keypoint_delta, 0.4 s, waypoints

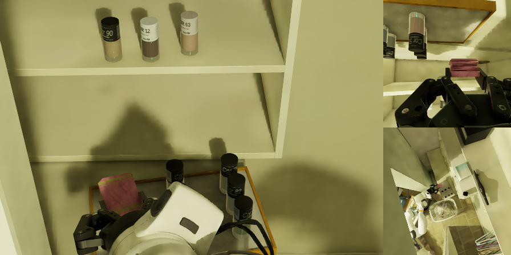R -94 573 542, -27 42 86, -95 0 -30, 48. Camera 1504, -1 63 77, 100 1 0

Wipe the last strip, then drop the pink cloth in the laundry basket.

R551472490467501489542502513
